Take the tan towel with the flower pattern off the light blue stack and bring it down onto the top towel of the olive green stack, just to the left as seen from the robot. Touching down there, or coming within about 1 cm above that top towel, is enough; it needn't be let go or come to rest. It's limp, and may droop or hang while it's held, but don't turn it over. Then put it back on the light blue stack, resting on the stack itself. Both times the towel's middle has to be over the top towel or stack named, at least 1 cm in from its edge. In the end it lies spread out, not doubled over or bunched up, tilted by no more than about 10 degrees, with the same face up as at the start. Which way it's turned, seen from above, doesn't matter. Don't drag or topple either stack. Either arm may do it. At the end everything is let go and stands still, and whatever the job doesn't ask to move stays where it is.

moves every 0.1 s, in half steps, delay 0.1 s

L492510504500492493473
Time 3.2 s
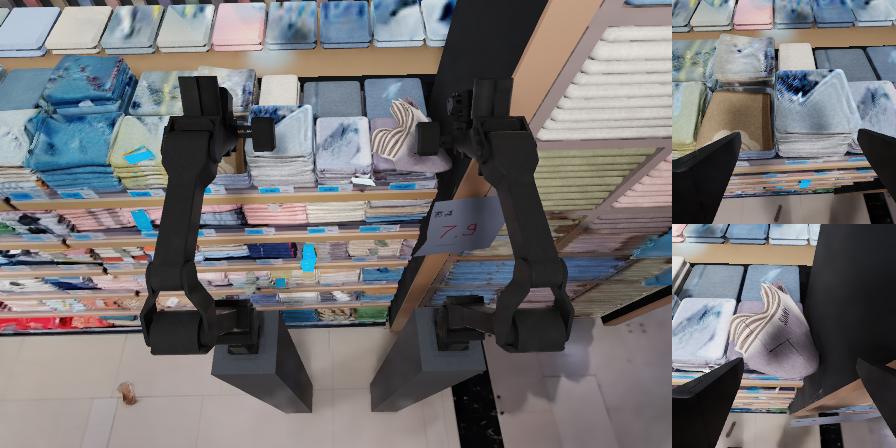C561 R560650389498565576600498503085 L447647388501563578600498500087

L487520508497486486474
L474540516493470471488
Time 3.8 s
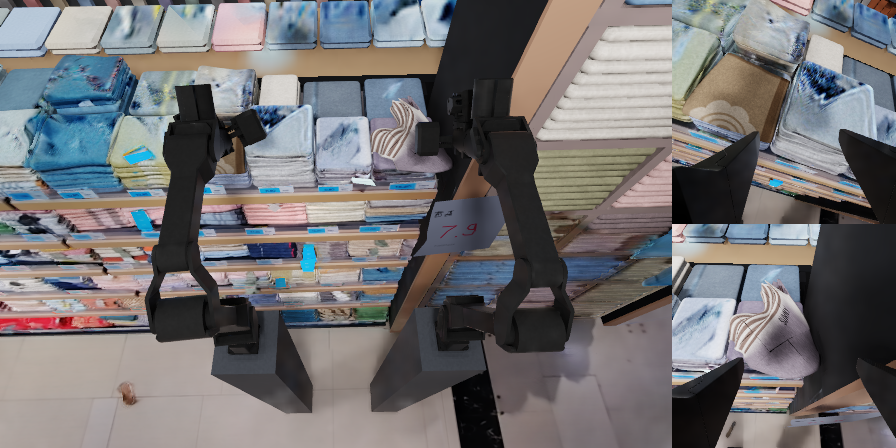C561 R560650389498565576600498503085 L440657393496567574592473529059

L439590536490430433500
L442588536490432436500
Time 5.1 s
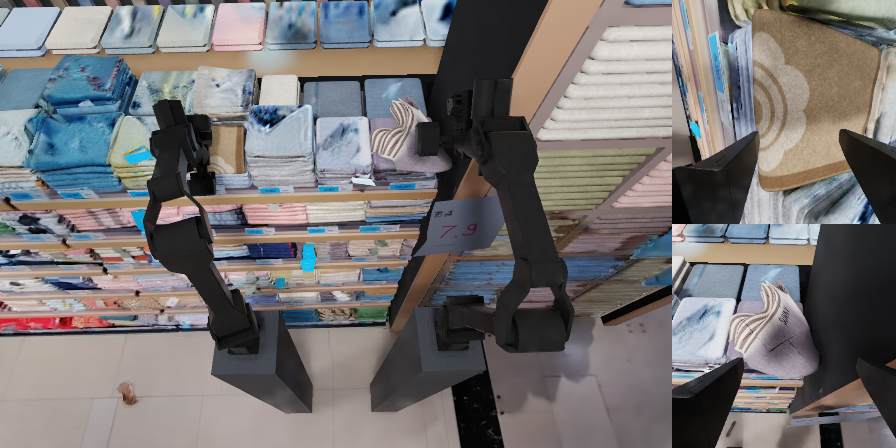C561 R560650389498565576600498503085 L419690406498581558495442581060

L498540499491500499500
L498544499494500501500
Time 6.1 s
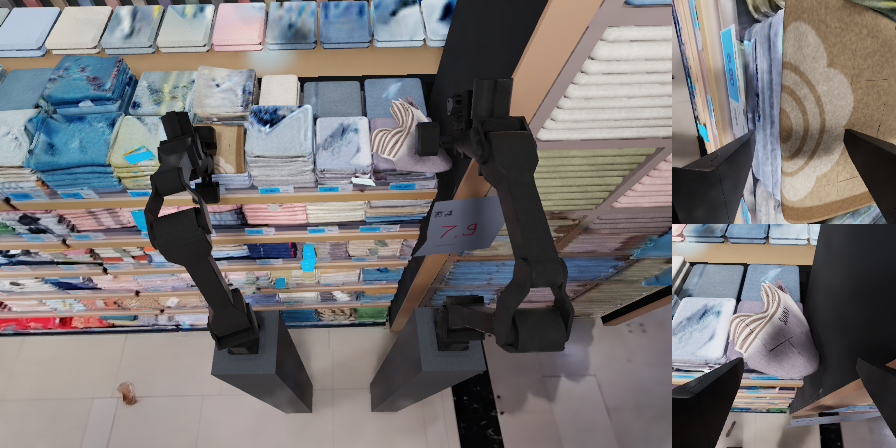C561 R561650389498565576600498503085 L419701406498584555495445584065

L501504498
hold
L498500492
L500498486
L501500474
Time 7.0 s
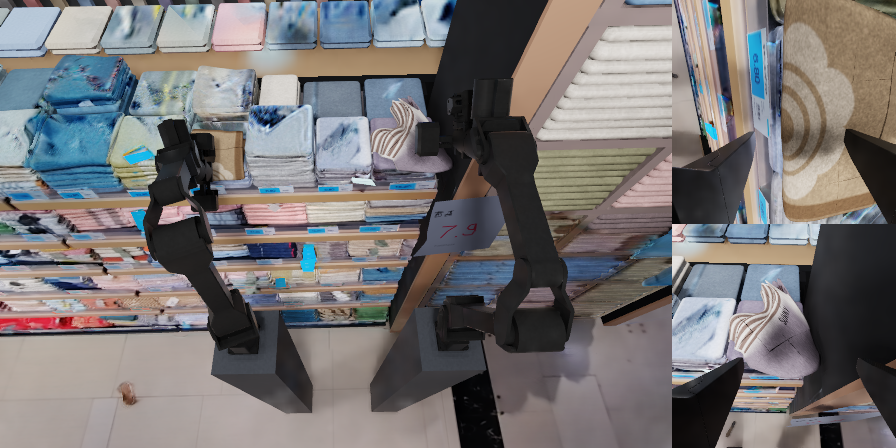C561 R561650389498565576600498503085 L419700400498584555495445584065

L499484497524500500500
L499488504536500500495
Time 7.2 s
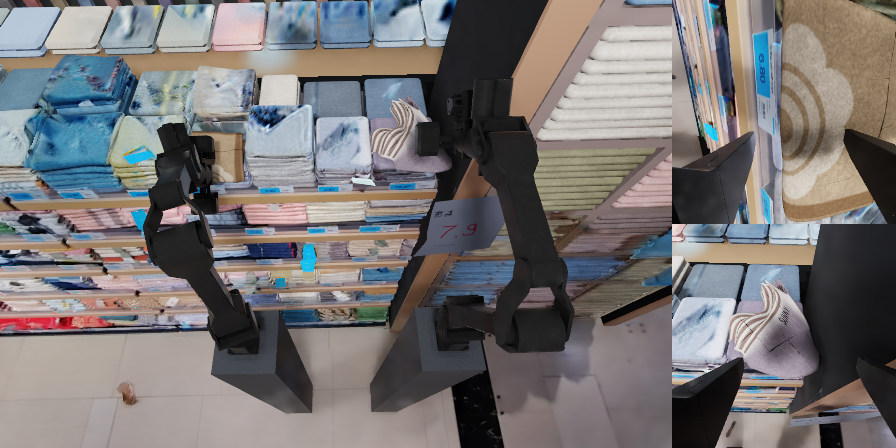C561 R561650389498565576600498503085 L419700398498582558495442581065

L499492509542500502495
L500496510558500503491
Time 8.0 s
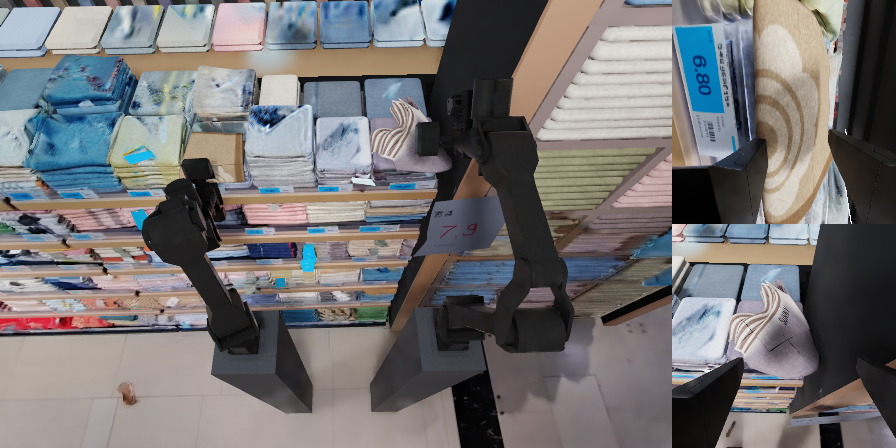C561 R561650389498565576600498503085 L418698402495527596497404526037

L500492500502500501491
L499492502502500501491
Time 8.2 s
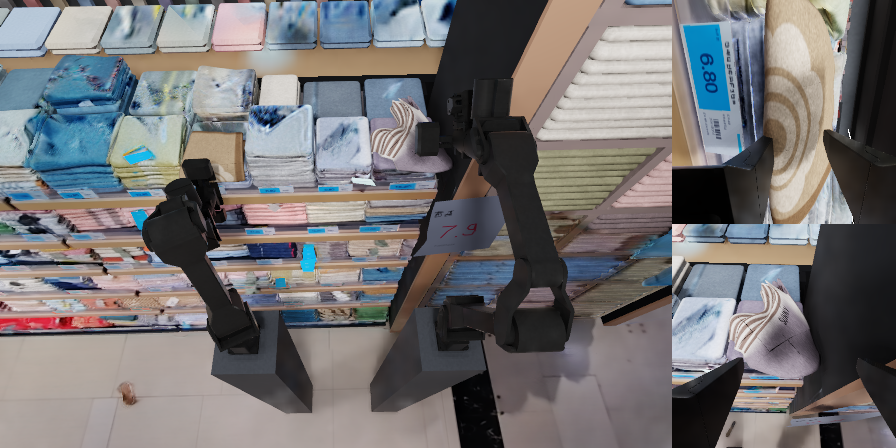C561 R561650389498565576600498503085 L419698402495528596497404527032

L500494500502500501491
L502496501500500500491
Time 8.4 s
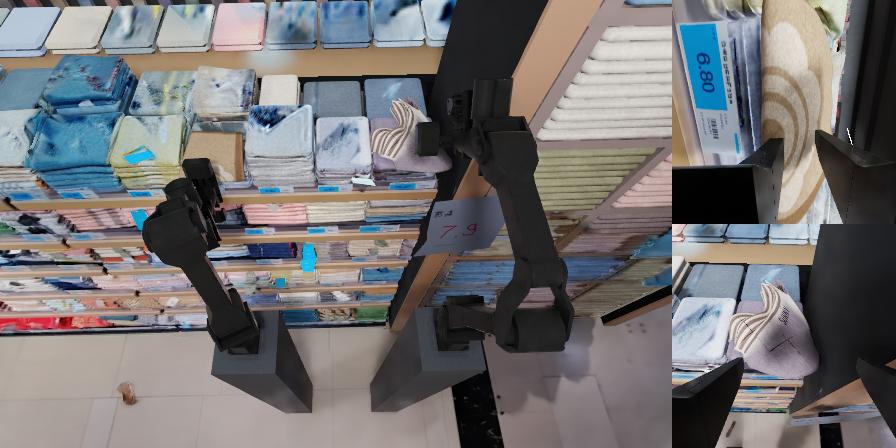C561 R561650389498565576600498503085 L419698402495527596497404527023

L502496501502500501495
L499494502502500501491
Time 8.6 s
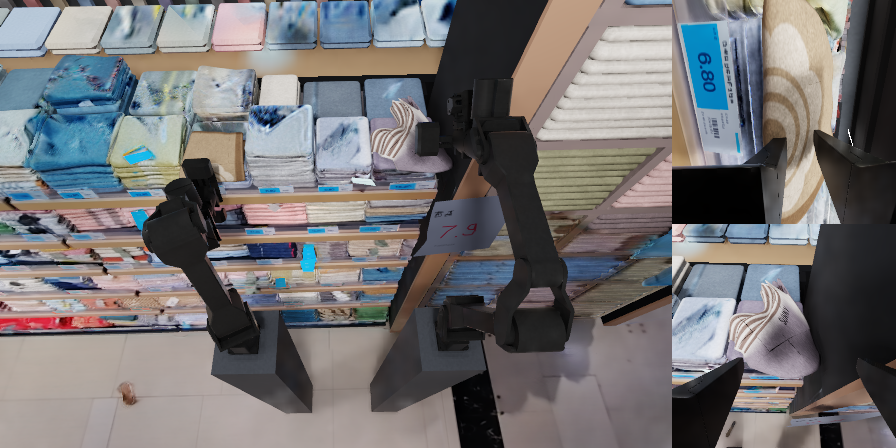C561 R561650389498565576600498503085 L419698401495528596497404527018

L500498500500500500495
L499498502501500498495
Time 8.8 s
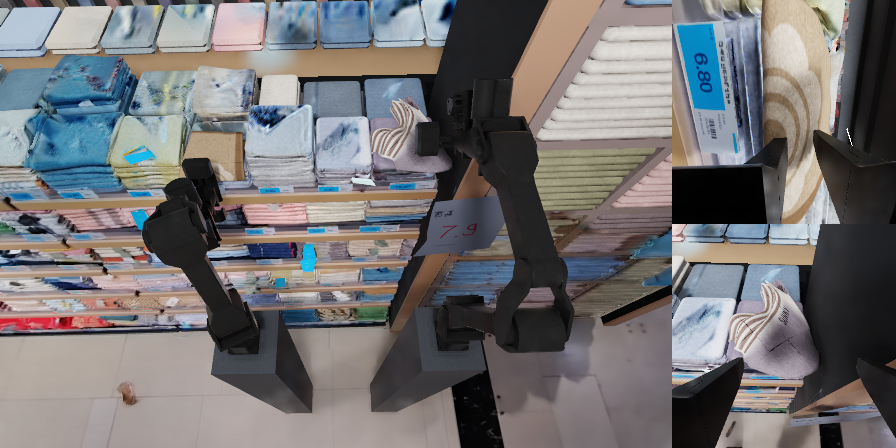C561 R561650389498565576600498503085 L419698402495527596497404527018

L500500500500500500492
L500498500500500500495
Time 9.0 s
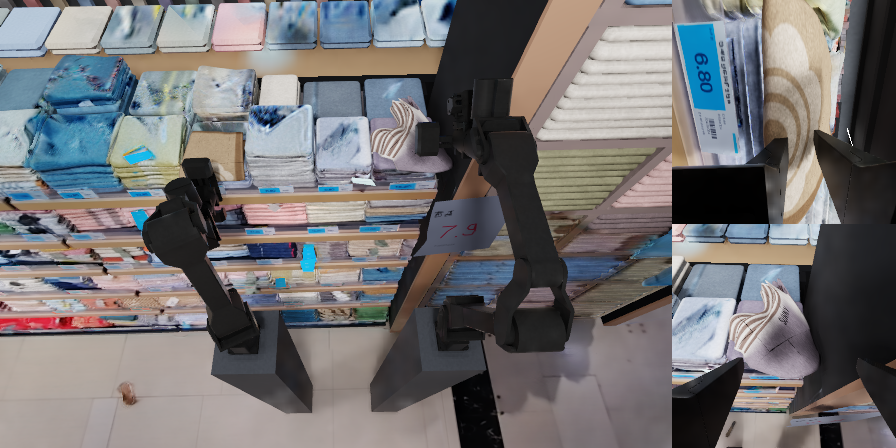C561 R561650389498565576600498503085 L419698402495527596497404527016

L500500500500500500495
L500500500500500500495
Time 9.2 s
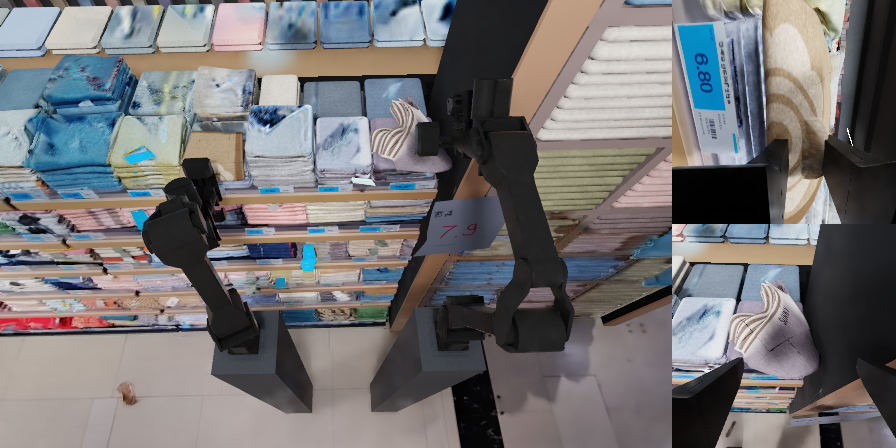C561 R561650389498565576600498503085 L419698402495527596497404527016

L500500500500500500505
hold
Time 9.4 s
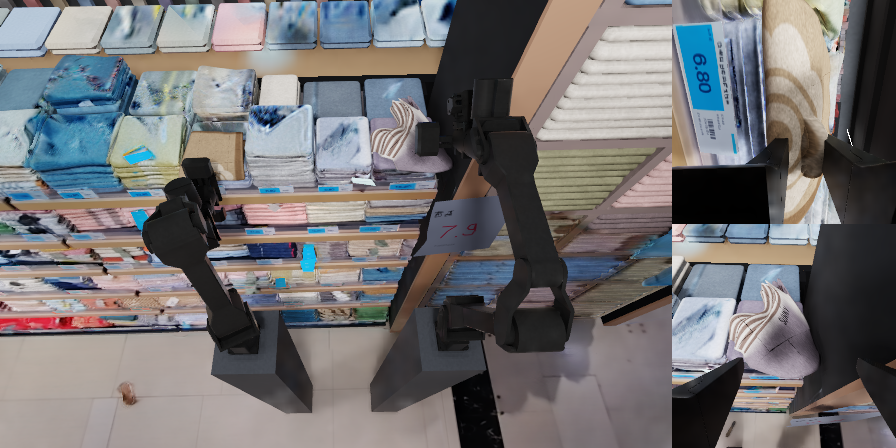C561 R561650389498565576600498503085 L419697402495527596497404527016

L501482503
L501464506497500501500
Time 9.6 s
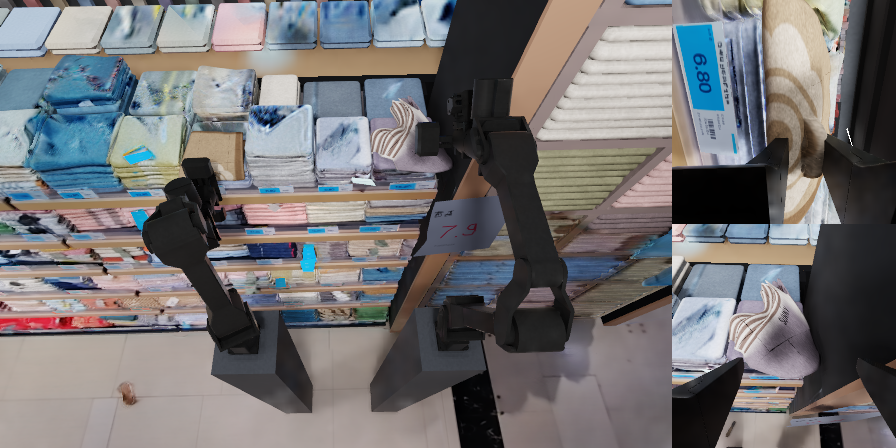C561 R561650389498565576600498503085 L419697402495527596497404527016

L500448510496500499500
L499444512494500498500
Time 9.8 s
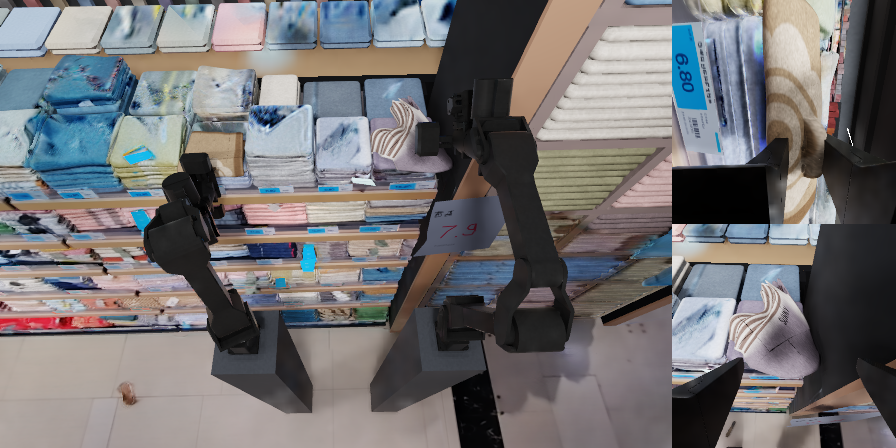C561 R561650389498565576600498503085 L419694402495527596497404527016

L502438523491500499500
L502432533490500500500
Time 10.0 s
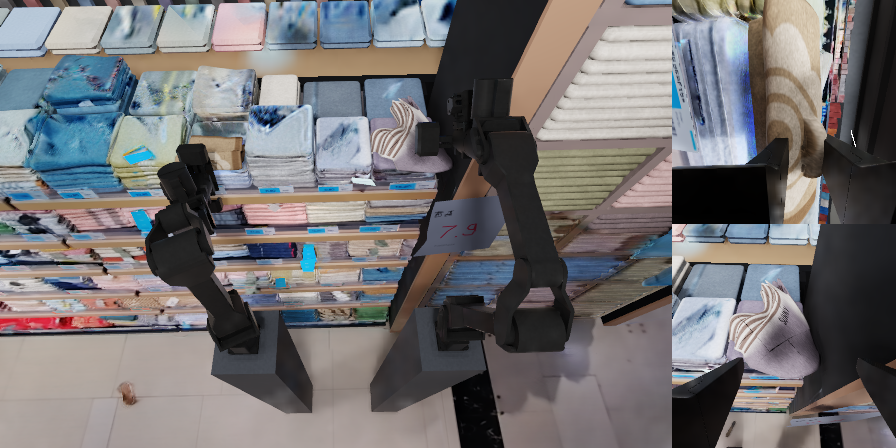C561 R561650389498565576600498503085 L419687404496531595496405530016

L503428546490500500500
L502426554488500499500
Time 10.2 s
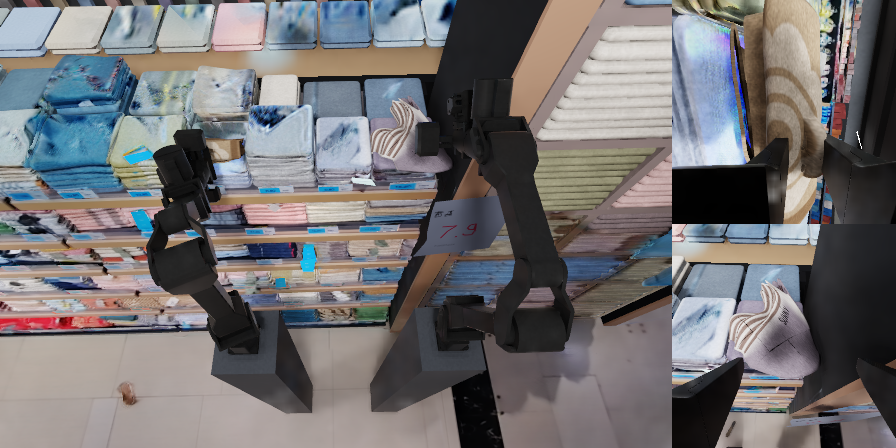C561 R561650389498565576600498503085 L419681408495534594497406534016

L500412558488500499500
L496404555490500500500
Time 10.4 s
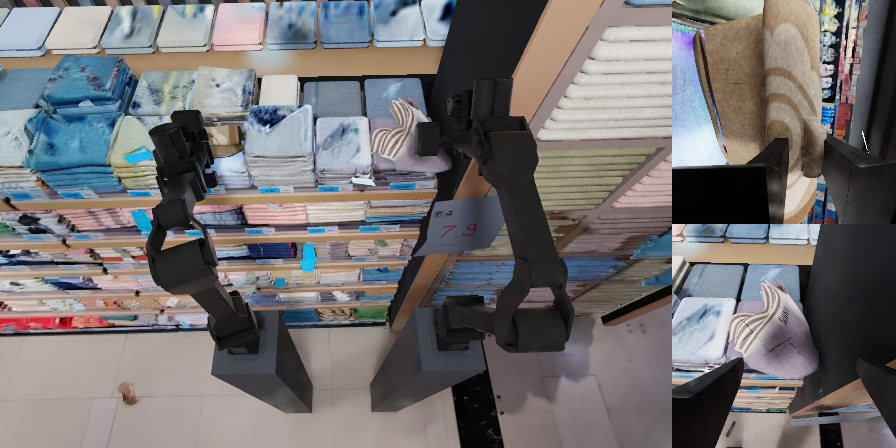C561 R561650389498565576600498503085 L419675412496537593497407537016

L492414548493498500500
L486426542494496501500
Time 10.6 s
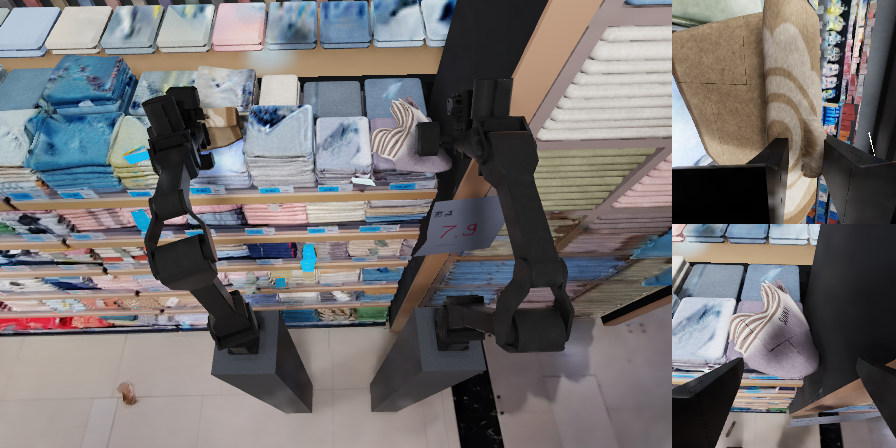C561 R561650389498565576600498503085 L419666418496541591496409540016

L443448531496490499500
L402464523498482499500
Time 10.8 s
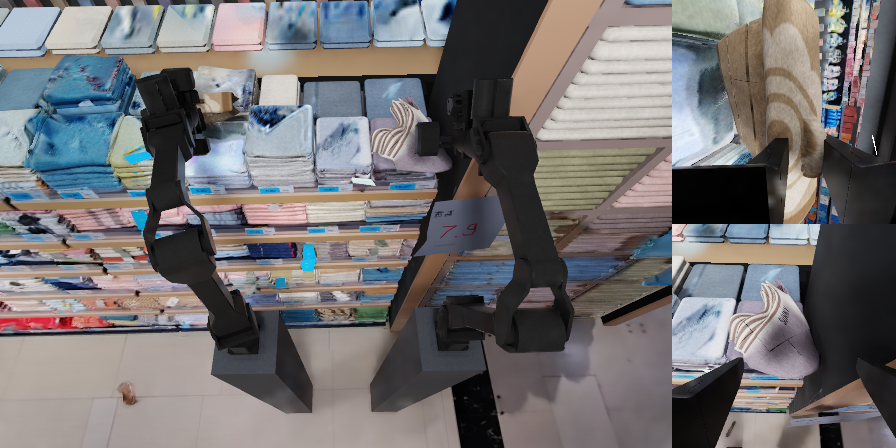C561 R561650389498565576600498503085 L416657423494543590496410543016

L377484514500478500500
L373494509500478500500
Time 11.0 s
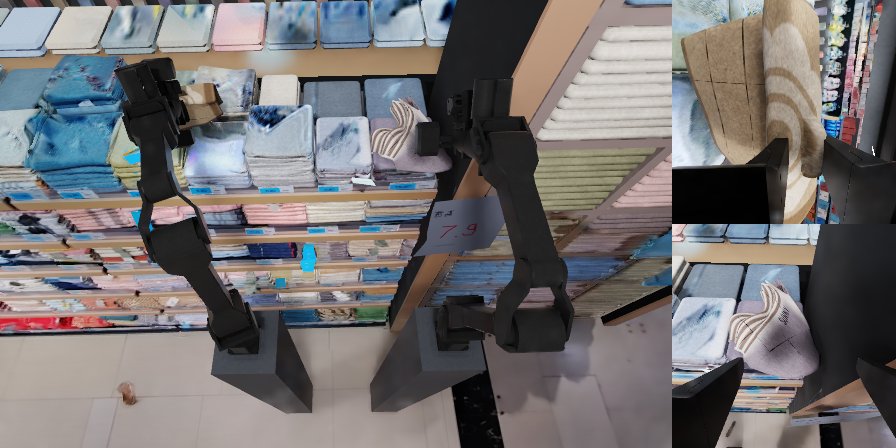C561 R561650389498565576600498503085 L408655425489544589493410543016

L377506506500480500500
L382516503500480500500
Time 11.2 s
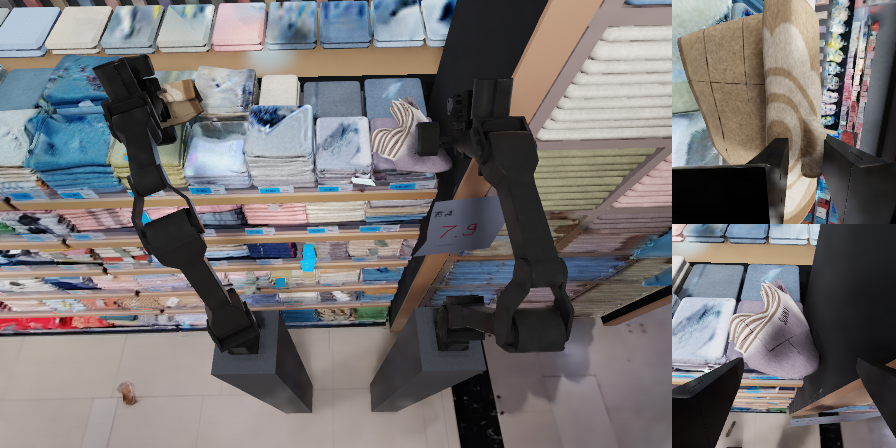C561 R561650389498565576600498503085 L395655426483543588490410542016

L412526501500488500500
L438530499
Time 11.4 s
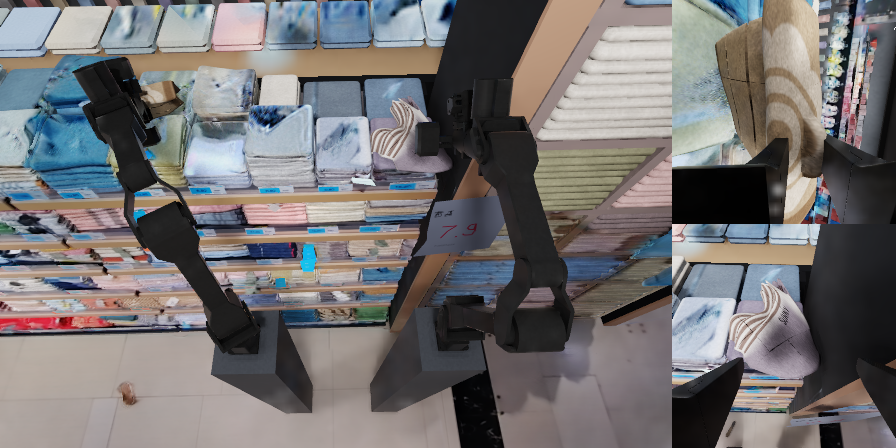C561 R561650389498565576600498503085 L381657426475544586486410542016

L464534493
L478534490
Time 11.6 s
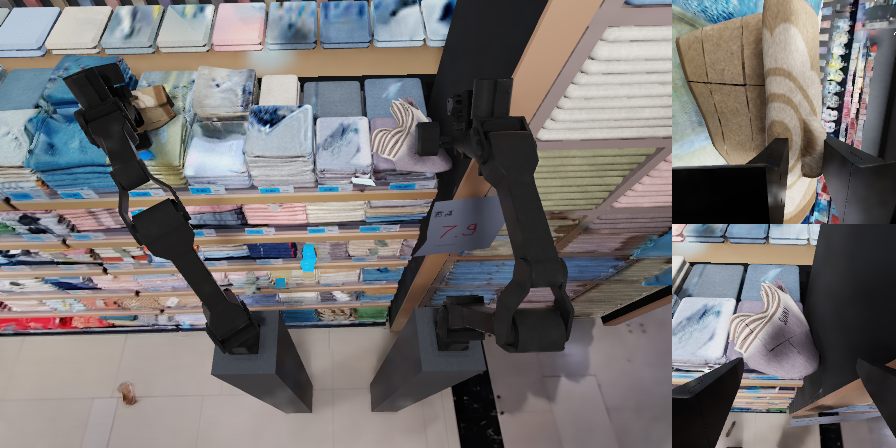C561 R561650389498565576600498503085 L375661426475544586486410542016

L497536472
L509532455
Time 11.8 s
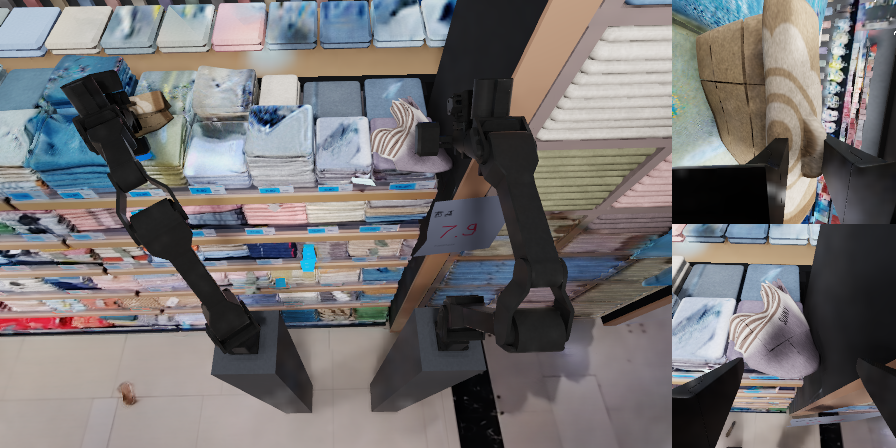C561 R561650389498565576600498503085 L374663425475544586486410542016

L514530451
L514524454
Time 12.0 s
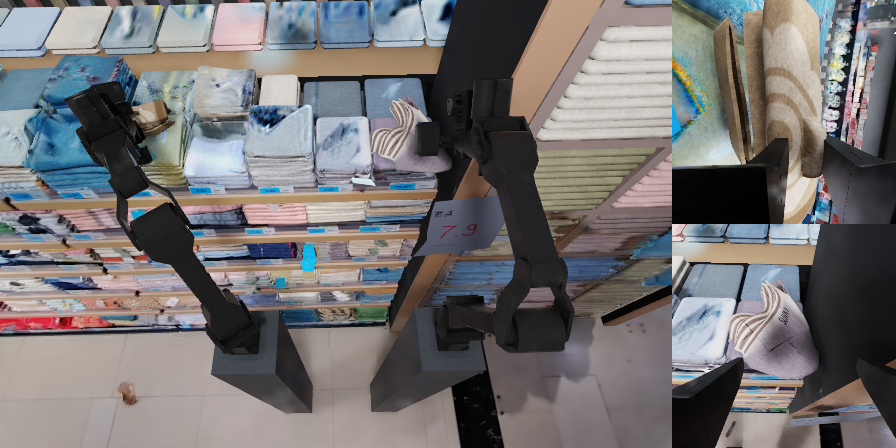C561 R561650389498565576600498503085 L375668420475544586485410542016

L514520461
L511522466
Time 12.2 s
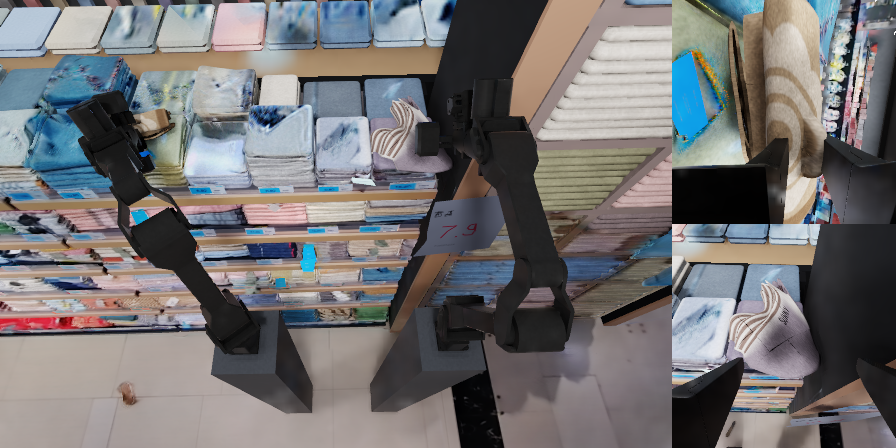C561 R561650389498565576600498503085 L377670415475544586486410541016

L505514482
L502504494
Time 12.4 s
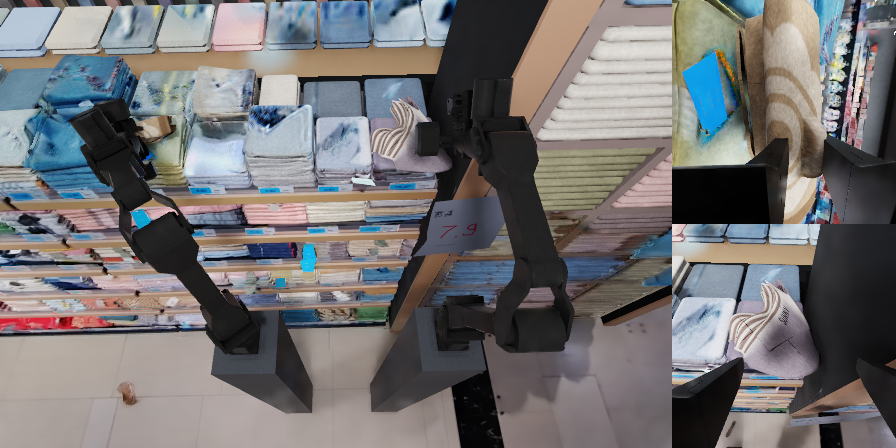C561 R561650389498565576600498503085 L377671413475544586486410541016

hold
hold
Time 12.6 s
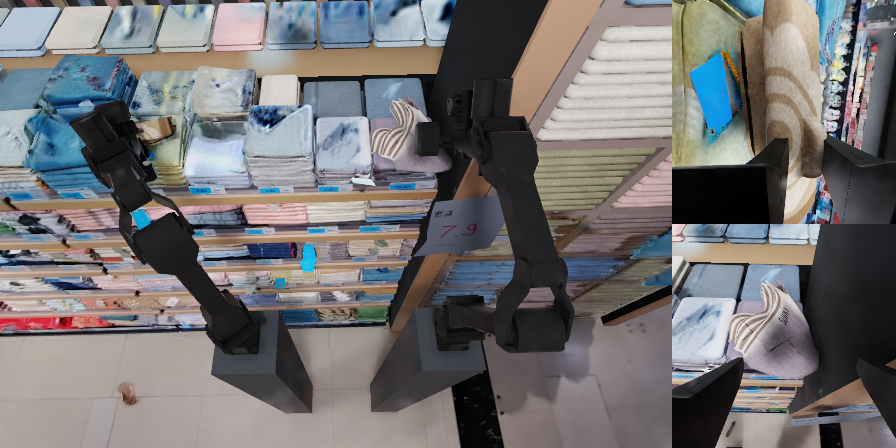C561 R561650389498565576600498503085 L377672412475544586486410541016

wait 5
L499474516
L498444535
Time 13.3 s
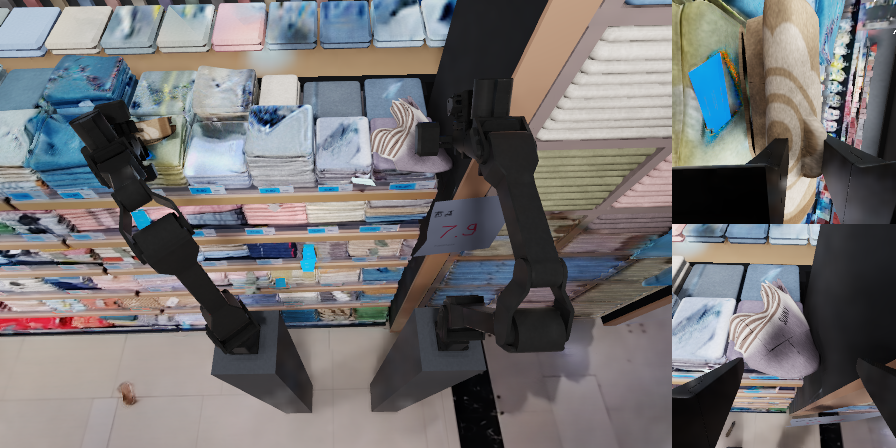C561 R561650389498565576600498503085 L377671412475544586486410541016

L500434543
L503444543
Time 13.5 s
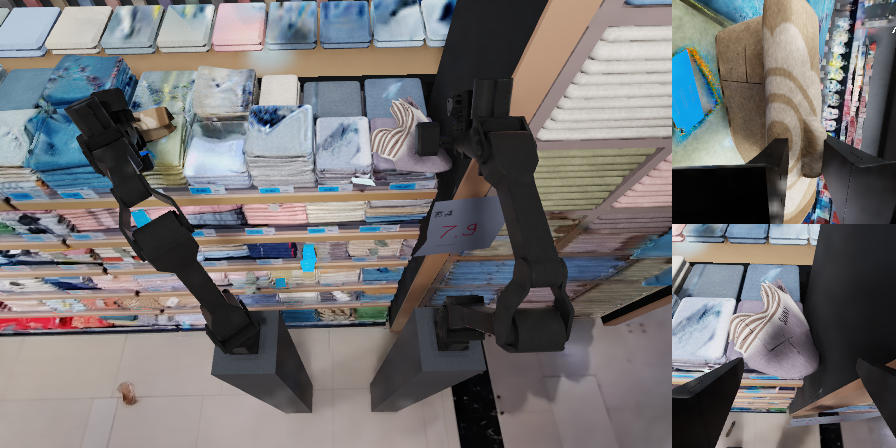C561 R561650389498565576600498503085 L377665416475543587487410541016

L531454543500506500500
L560456543500510500500
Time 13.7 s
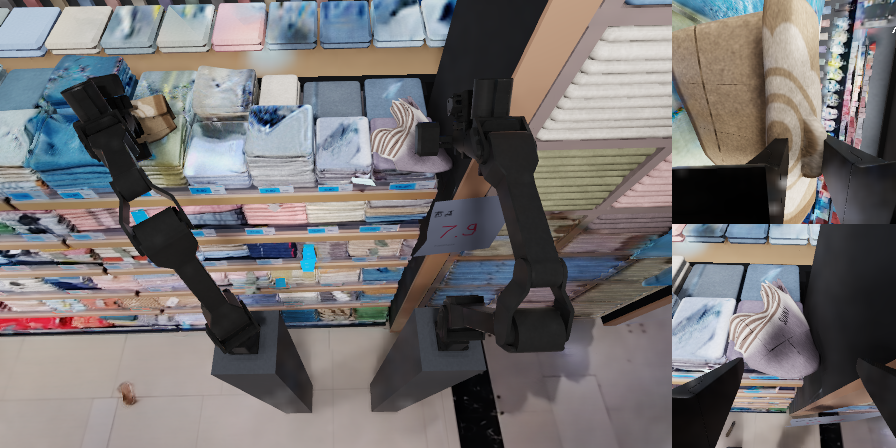C561 R561650389498565576600498503085 L377661419475544586487410541016

L590470539500514500500
L601486532500516500500
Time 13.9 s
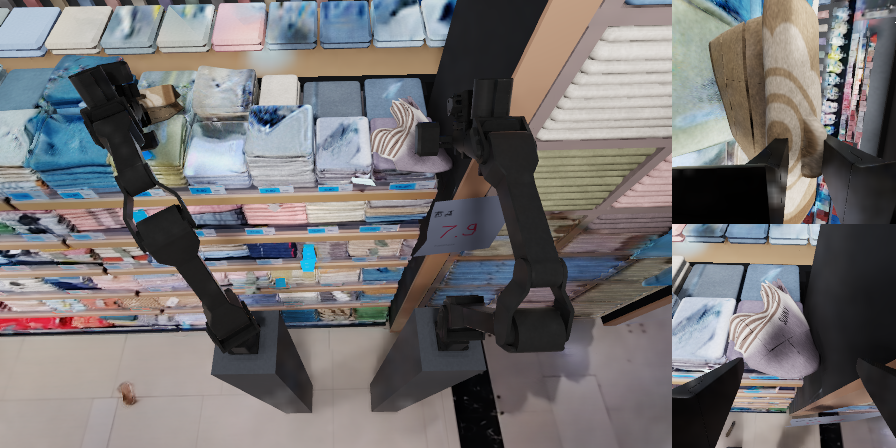C561 R561650389498565576600498503085 L385656425479544588489410542016

L615502522500520500500
L625508519500524500500
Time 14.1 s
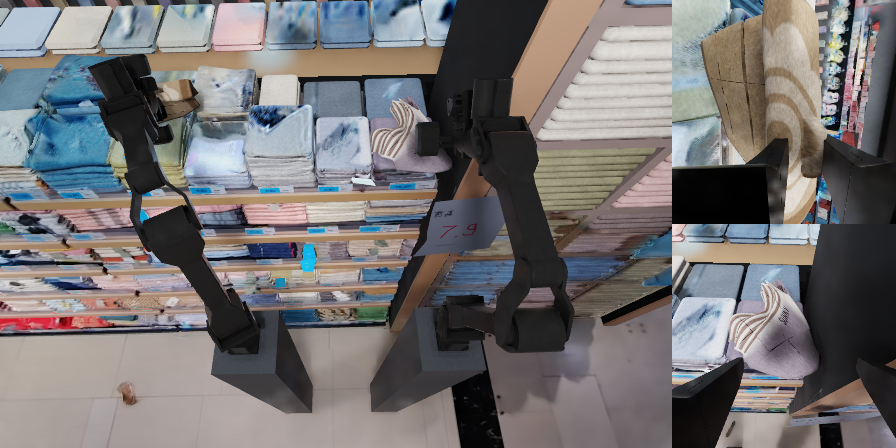C561 R561650389498565576600498503085 L396655428484544588491410543016

L601520518501518498500
L573526518500510500500
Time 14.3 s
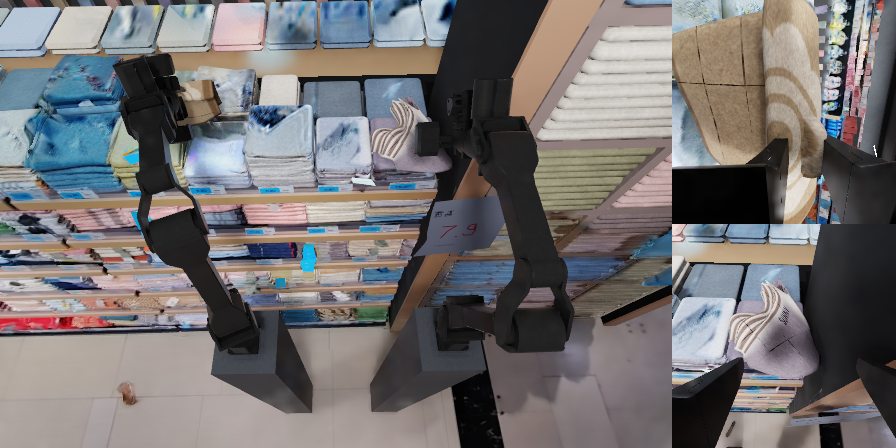C561 R560650389498565576600498503085 L406656429490544589494410543016

L546544514500506500500
L535556512
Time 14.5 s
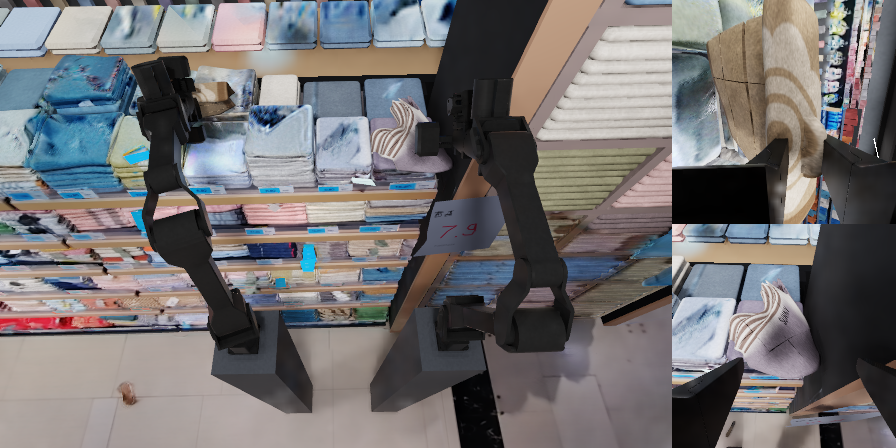C561 R560650389498565576600498503085 L415659431494543590496410543016

L523562506
L511556498
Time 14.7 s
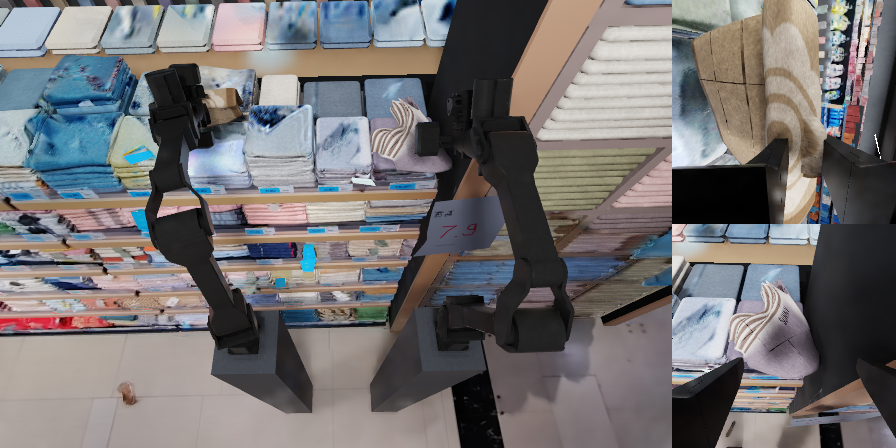C561 R560650389498565576600498503085 L418665432496544590497410543016

L504548491
L502542487
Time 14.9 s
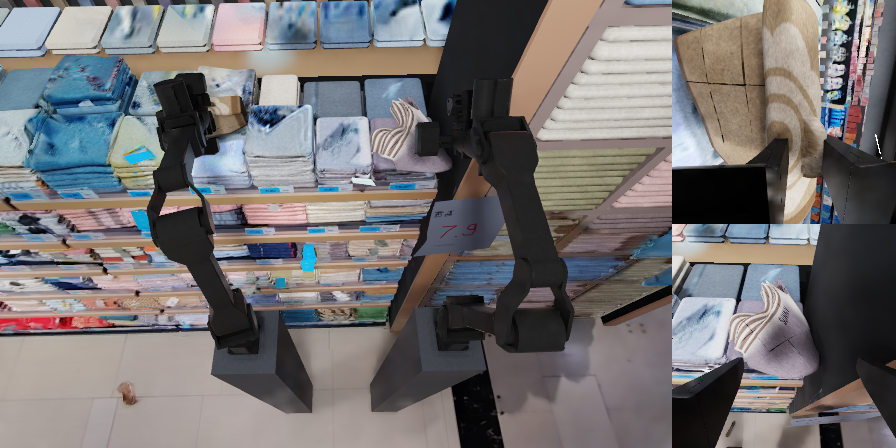C561 R560650389498565576600498503085 L419670431495544590497410543016

L500532464503500499500
L502522443
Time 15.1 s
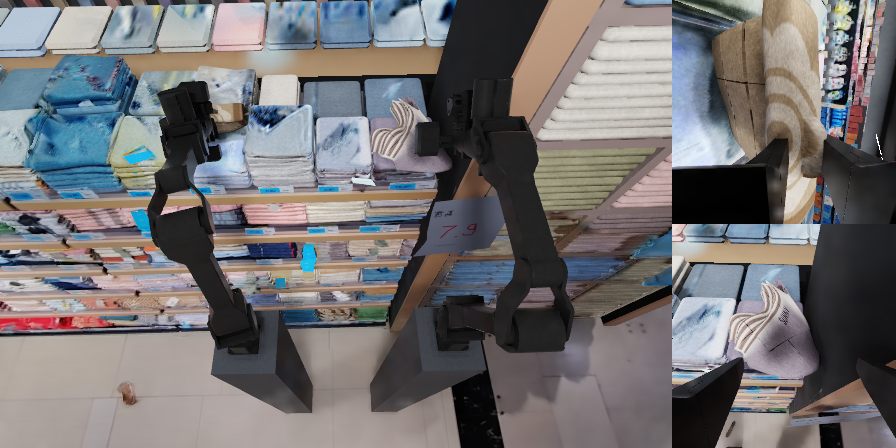C561 R560650389498565576600498503085 L419675429495544590497410543016

L500522435507500500500
L500528435509500501500
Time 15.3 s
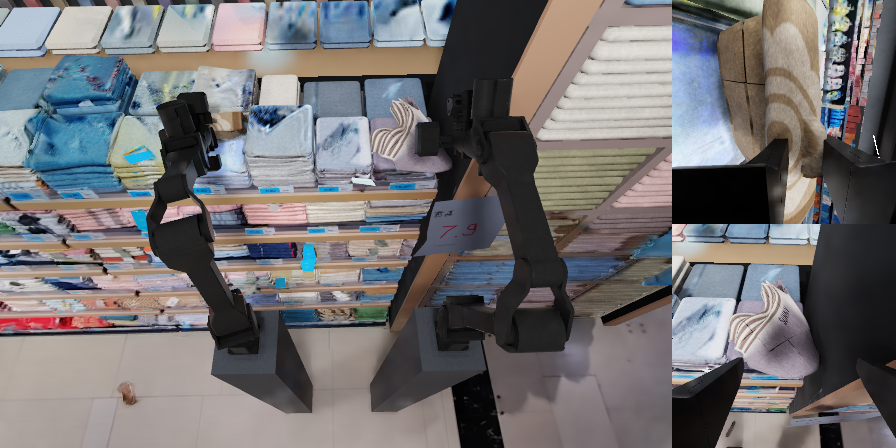C561 R560650389498565576600498503085 L419677423495542591496409542016

L500542440512500501500
L502556443512502501500
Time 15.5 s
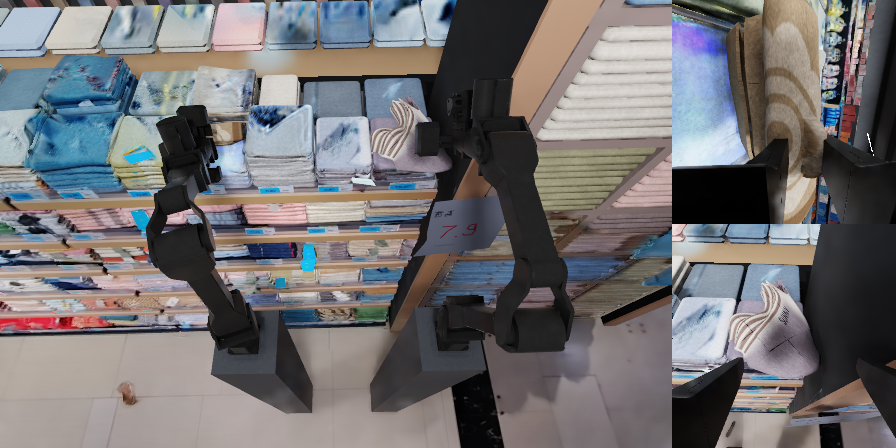C561 R560650389498565576600498503085 L419680417495539592496408539016

L502558461512502501500
L502552472512500501500
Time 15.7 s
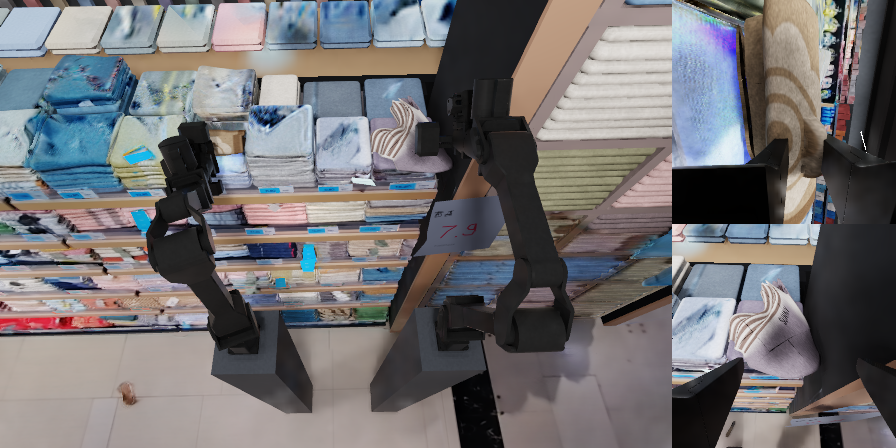C561 R560650389498565576600498503085 L419685411495535594497406535016

L501546481509500501500
L500544486507500500500
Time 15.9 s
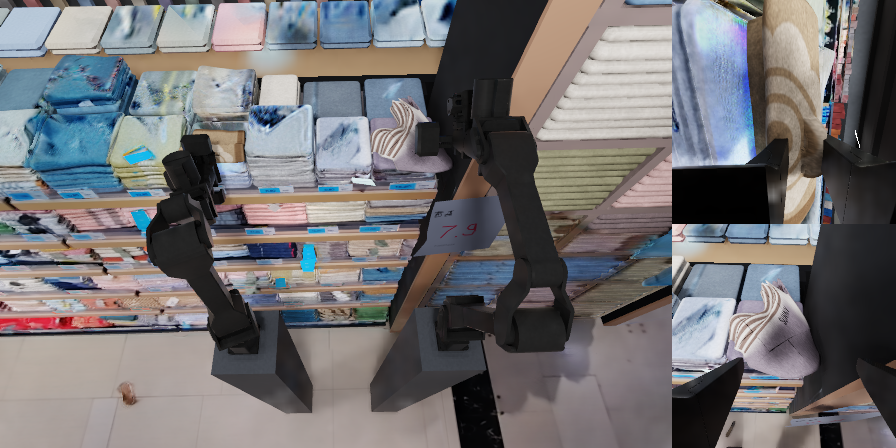C561 R560650389498565576600498503085 L420690409495531595498405531016

L500534490
L500526493
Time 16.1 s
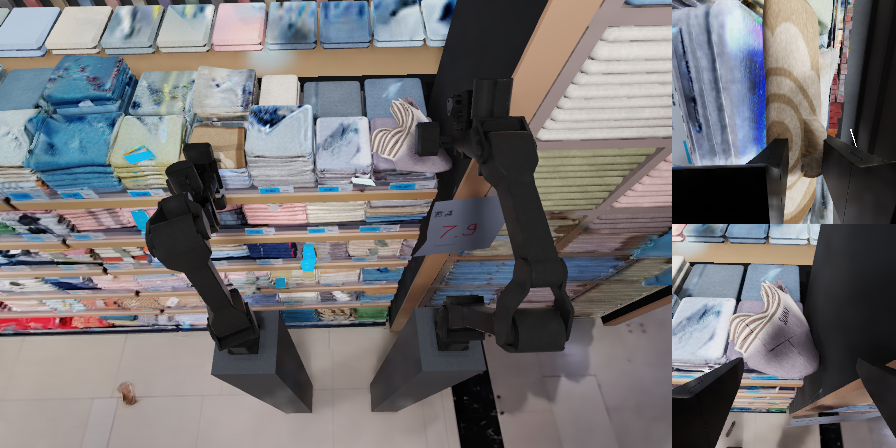C561 R560650389498565576600498503085 L420693408495529596498404529016

L501514498
L501506498
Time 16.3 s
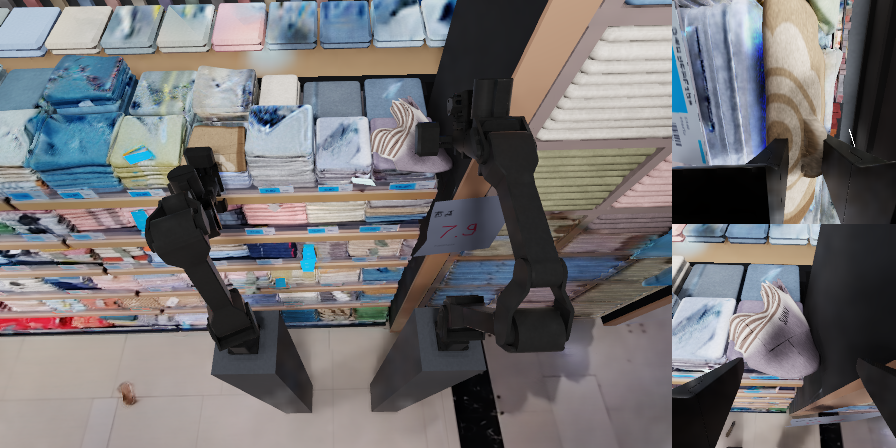C561 R560650389498565576600498503085 L420695407495528596497404528016

hold
hold
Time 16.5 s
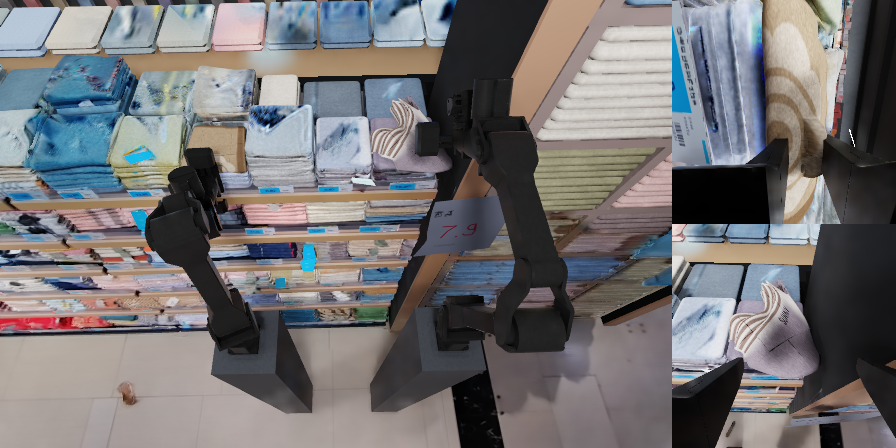C561 R560650389498565576600498503085 L420696407495529596497404528016

hold
hold
L500496500500500500514
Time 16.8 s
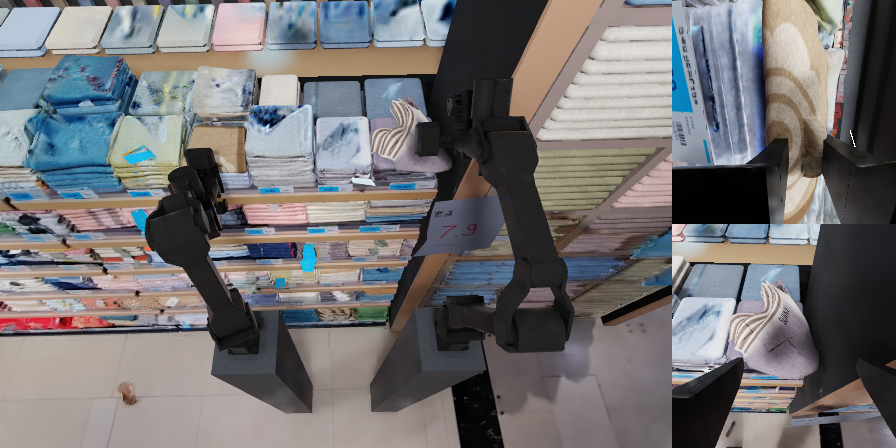C561 R560650389498565576600498503085 L420696407495529596497404529016

L500492500500500500513
L498492492500500500513
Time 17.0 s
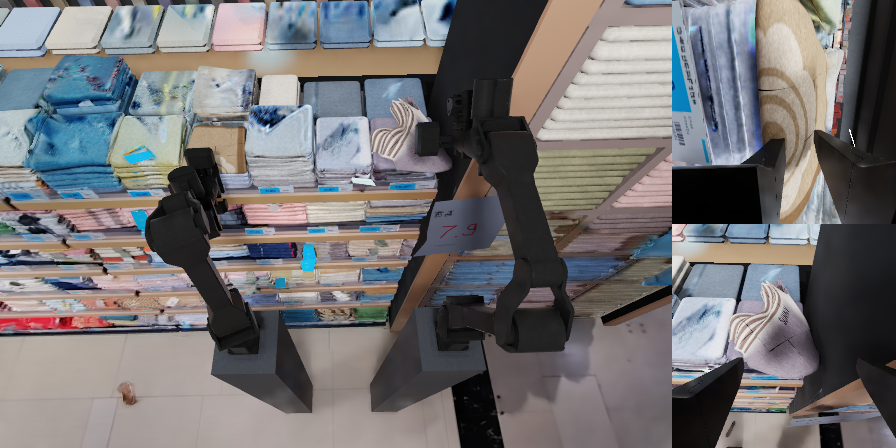C561 R560650389498565576600498503085 L420695407495528596497404528026

L500494483
L501496462498500499514
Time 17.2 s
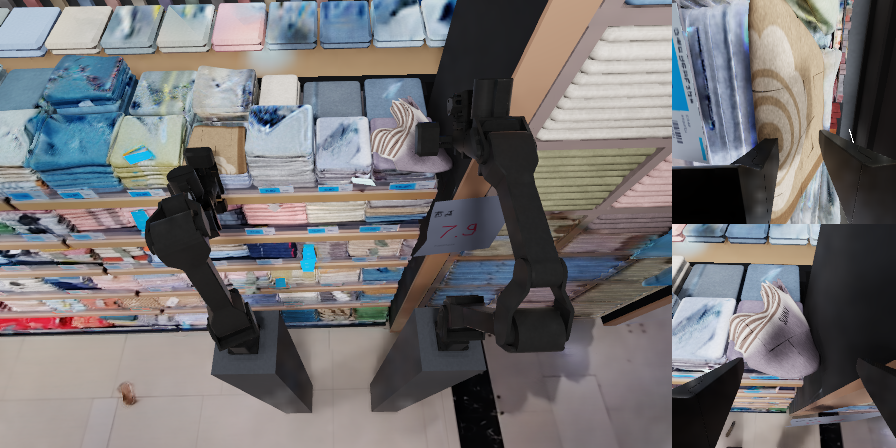C561 R560650389498565576600498503085 L420695406495528596497404528032

L501498445498500499508
L500486442484498499520
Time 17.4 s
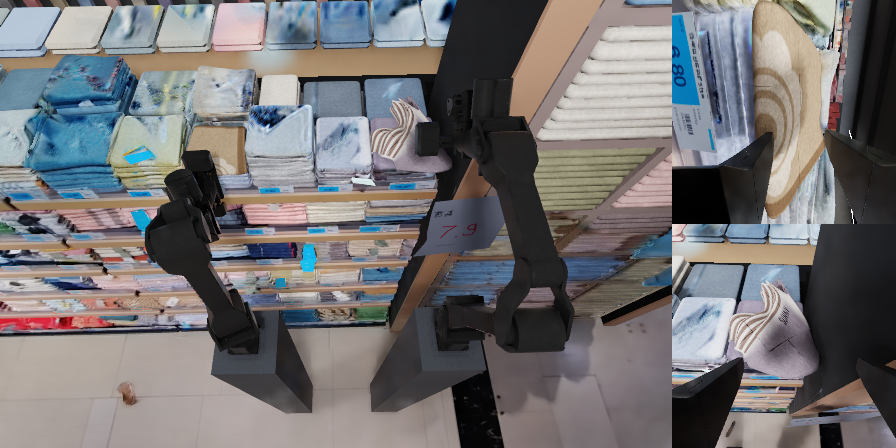C561 R560650389498565576600498503085 L420694402495529596497404528041

L500470447469496499513
L501450462462498499519
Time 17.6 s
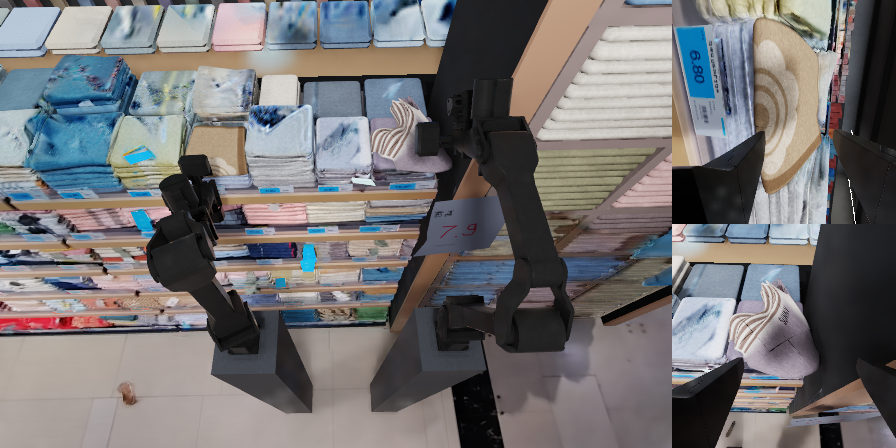C561 R560650389498565576600498503085 L420691396495534594496406534056

L502436472461498498509
L500440486468500498507
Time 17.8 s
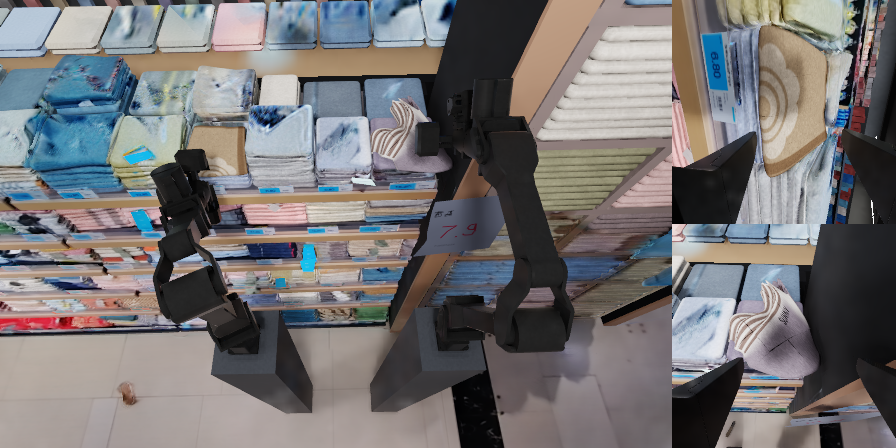C561 R560650389498565576600498503085 L420686393495547588495412546068

L500456490475500498500
L499480497488500499500
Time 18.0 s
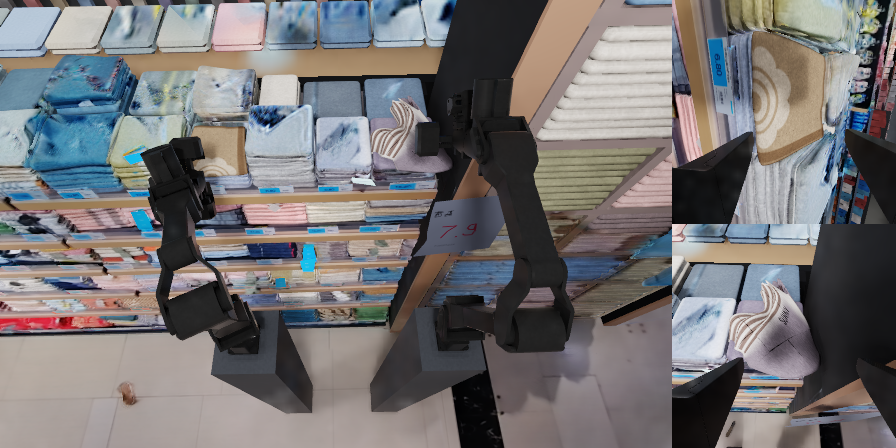C561 R560650389498565576600498503085 L420681392495555584494416554068

L498492499
hold
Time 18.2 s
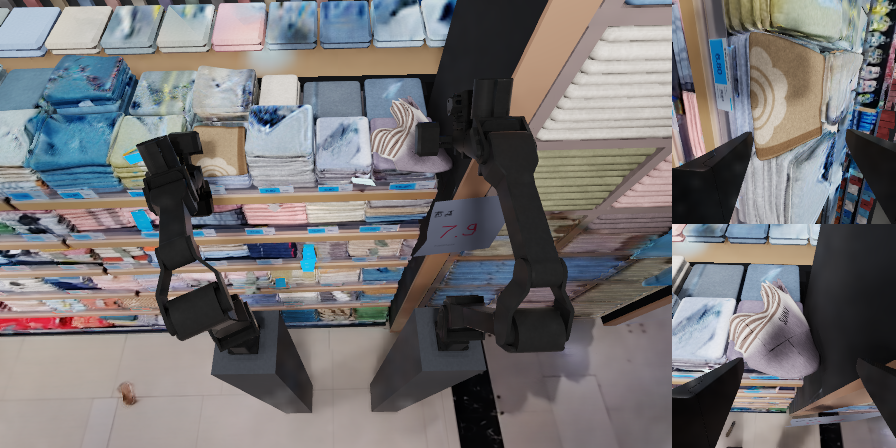C561 R560650389498565576600498503085 L420679391495559581494419558069

hold
hold
